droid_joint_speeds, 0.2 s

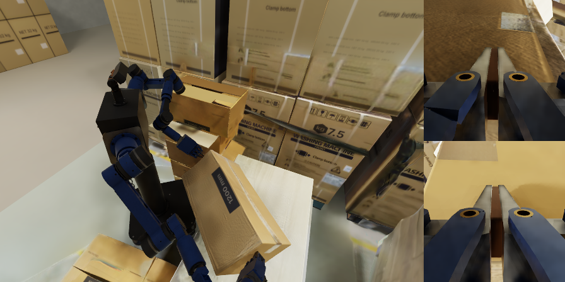R joints 113 -59 -56 29 122 14, 433 -739 322, 50 53 -69, -73 -16 -66, 0. L joints -27 112 -66 116 -74 -34, 346 -174 319, 69 -25 -68, 73 22 65, 0. Camera 195 -957 1150, 18 73 -66, 97 -24 0

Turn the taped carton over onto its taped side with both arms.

[0.12, -0.03, 0.03, -0.06, -0.11, -0.01, 1.00, 0.05, 0.00, 0.16, 0.01, -0.02, 0.18, 1.00]
